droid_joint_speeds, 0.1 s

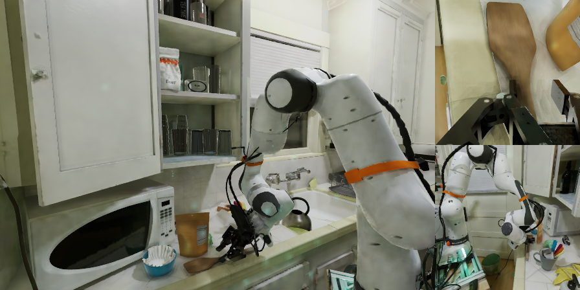R joints -2 22 -26 -146 119 132 -2, 464 -157 24, 70 26 -67, 58 -75 32, 45. Camera 170 557 519, 39 -92 -9, -92 -39 0

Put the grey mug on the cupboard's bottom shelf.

[0.01, -0.18, -0.03, -0.07, -0.12, 0.09, 0.09, 0.50]
